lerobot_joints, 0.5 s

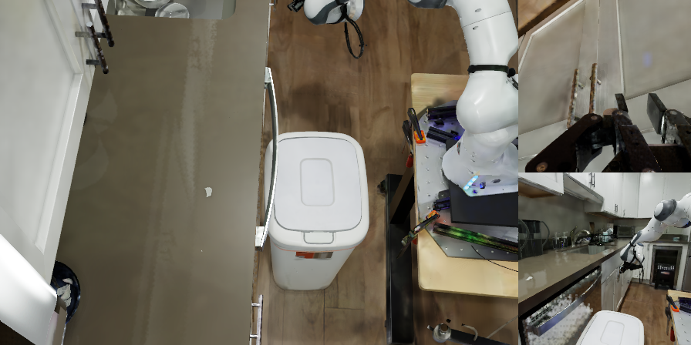R joints -65 60 18 -93 8 183 -35, 507 -600 -199, 46 -31 -83, 54 84 -1, 27. Camera 525 849 1403, 3 -45 -89, -100 -8 1
{"j1.pos": -64.9, "j2.pos": 60.2, "j3.pos": 17.5, "j4.pos": -92.7, "j5.pos": 8.4, "j6.pos": 182.8, "j7.pos": -35.5, "grip.pos": 31}

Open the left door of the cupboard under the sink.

{"j1.pos": -68.8, "j2.pos": 70.2, "j3.pos": 23.4, "j4.pos": -79.5, "j5.pos": 6.7, "j6.pos": 185.5, "j7.pos": -38.7, "grip.pos": 31}
